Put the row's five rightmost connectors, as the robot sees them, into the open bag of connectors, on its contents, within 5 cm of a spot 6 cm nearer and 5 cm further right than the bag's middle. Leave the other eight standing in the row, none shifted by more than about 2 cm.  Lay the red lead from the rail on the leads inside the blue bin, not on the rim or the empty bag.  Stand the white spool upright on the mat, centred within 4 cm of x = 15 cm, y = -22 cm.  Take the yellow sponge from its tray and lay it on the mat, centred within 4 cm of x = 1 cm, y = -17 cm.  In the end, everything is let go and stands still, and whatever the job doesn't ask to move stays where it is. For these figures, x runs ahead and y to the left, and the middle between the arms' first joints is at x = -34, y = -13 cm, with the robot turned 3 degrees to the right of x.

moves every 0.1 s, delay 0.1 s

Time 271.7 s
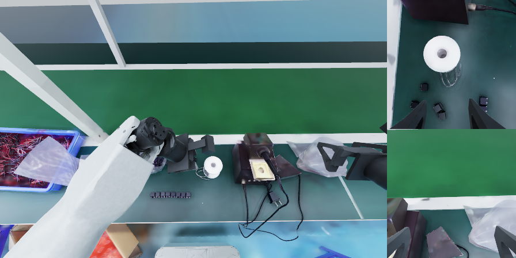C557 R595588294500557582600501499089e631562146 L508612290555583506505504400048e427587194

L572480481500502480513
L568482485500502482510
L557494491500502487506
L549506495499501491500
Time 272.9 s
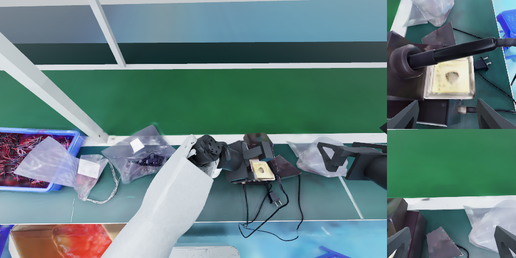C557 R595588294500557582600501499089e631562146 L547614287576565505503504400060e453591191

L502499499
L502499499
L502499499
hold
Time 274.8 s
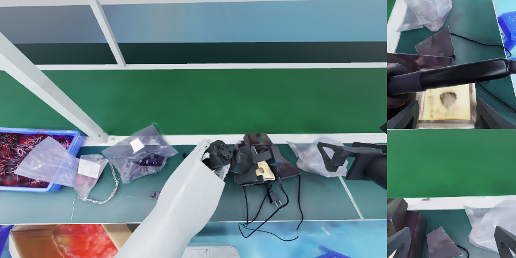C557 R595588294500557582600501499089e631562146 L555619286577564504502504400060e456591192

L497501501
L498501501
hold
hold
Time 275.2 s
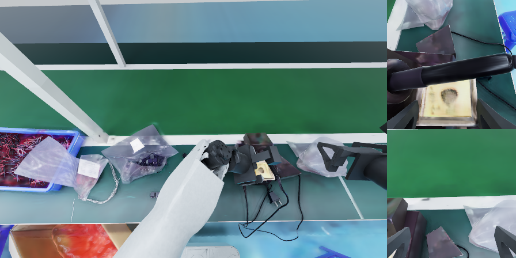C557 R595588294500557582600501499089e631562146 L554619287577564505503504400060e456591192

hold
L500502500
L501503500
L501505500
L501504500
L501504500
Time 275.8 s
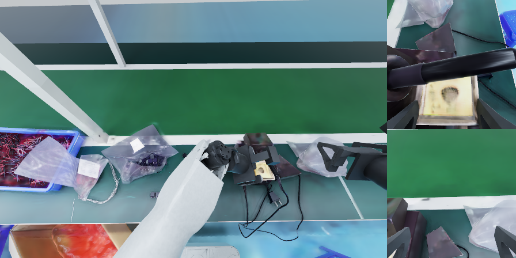C557 R595588294500557582600501499089e631562146 L554621287576564505503504400060e456591192

L501504500
L501504500500501500495
L501504499500501501495
L500504500500500501494
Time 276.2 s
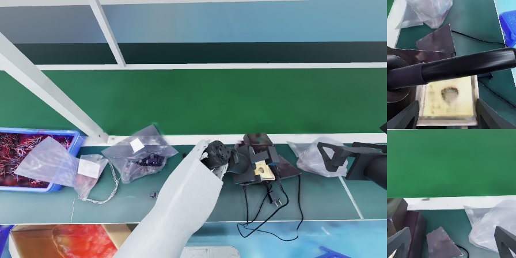C557 R595588294500557582600501499089e631562146 L554621287576564504502504400056e456591192

L501500499500500500494
L501501499500500500494
L501501499500500500494
L501500499500500500495
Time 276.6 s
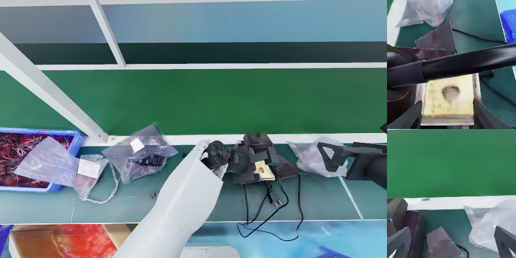C557 R595588294500557582600501499089e631562146 L554621287576564504502504400051e456591192

L500500500500500500495
L500500500500500500507
hold
hold
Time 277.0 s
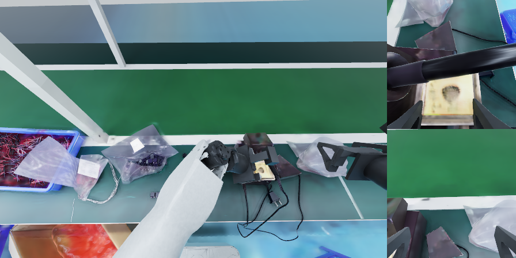C557 R595588294500557582600501499089e631562146 L554621287576564504502504400051e456591192

hold
L498496500
L496492500
L491489500
L487487500
L474488498
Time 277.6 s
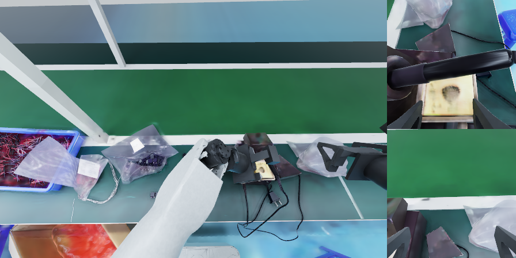C557 R595588294500557582600501499089e631562146 L552618287576565504502504400051e453591191

L465490493
L451497483
L442505475
L438519465
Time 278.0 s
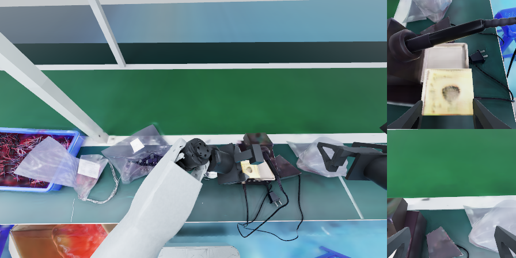C557 R595588294500557582600501499089e631562146 L535614283577564505503505400051e443591184

L440529461
L449541457
L457549457
L470550464e475492467
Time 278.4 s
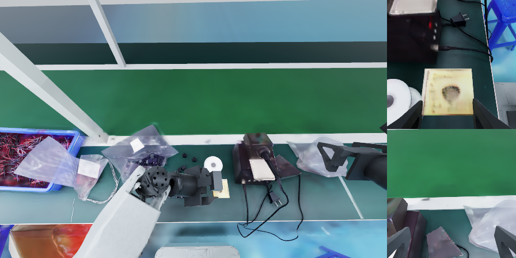C557 R595588294500557582600501499089e631562146 L514628268576565506503505400051e428590169

L478549472e483494478
L487539486
L494527496
L500516501
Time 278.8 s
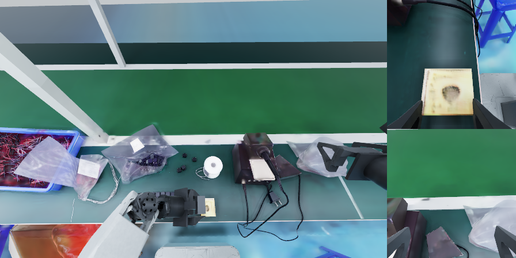C557 R595588294500557582600501499089e631562146 L508646260576565504502503400051e424588161

L502510502
L502503502
L501499502
L500498502
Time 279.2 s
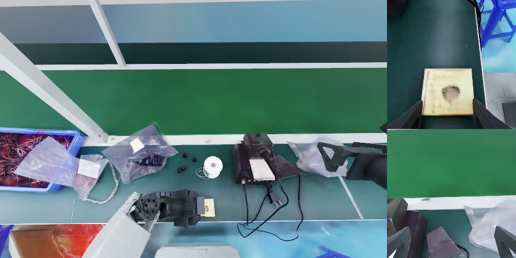C557 R595588294500557582600501499089e631562146 L509648261576565504502503400051e424589162

L500498501
L500499501
hold
L500499501500500500518
L500498501500500500518
L499492500500500500513
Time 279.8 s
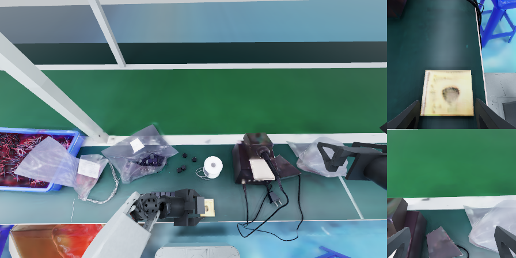C557 R595588294500557582600501499089e631562146 L509647261576565504502504400067e424589162

L497487500
L490470499500500500510
L482459498500500500509
L476457497500500500505
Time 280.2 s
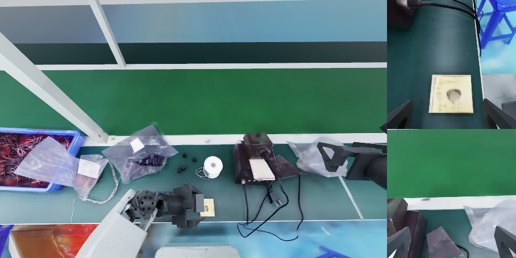C557 R595588294500557582600501499089e631562146 L506636262577564505502504400077e421588161

L474462496
L481474494
L488484494
L496494495
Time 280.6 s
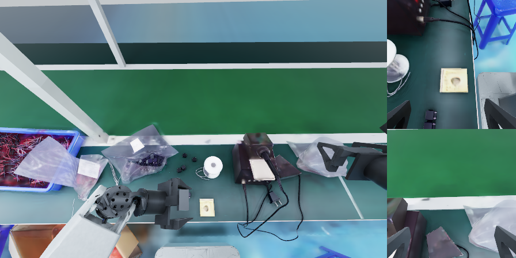C557 R595588294500557582600501499089e631562146 L498624262576565505503505400077e414585159

L499500496
L500501497
L500500497
L500501497
L500501497
L500501498
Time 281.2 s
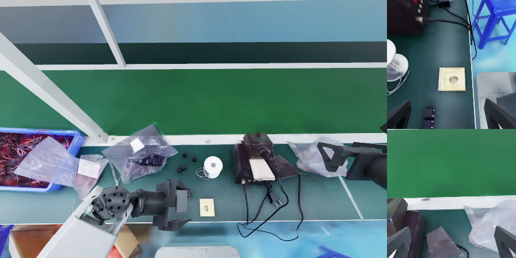C557 R595588294500557582600501499089e631562146 L498624261576564505503504400077e413585159

hold
hold
hold
hold
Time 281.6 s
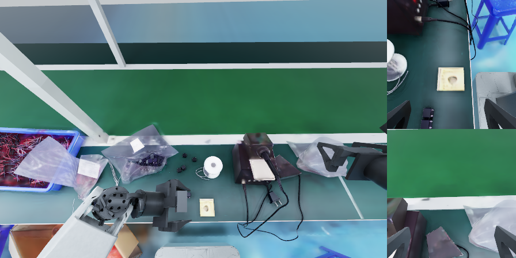C557 R595588294500557582600501499089e631562146 L498624261576564505503504400077e413585159

hold
hold
hold
hold
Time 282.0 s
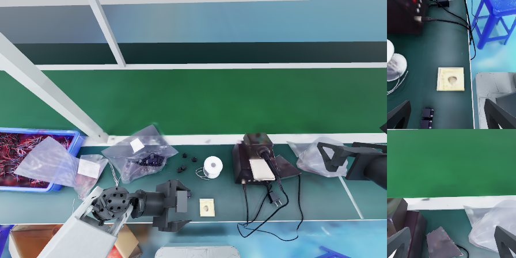C557 R595588294500557582600501499089e631562146 L498624261576564504503504400077e413585159

hold
hold
hold
hold
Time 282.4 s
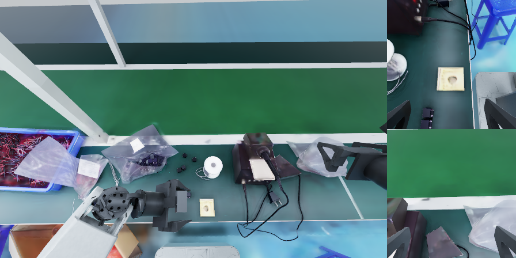C557 R595588294500557582600501499089e631562146 L498624261576564504503504400077e413585159

done
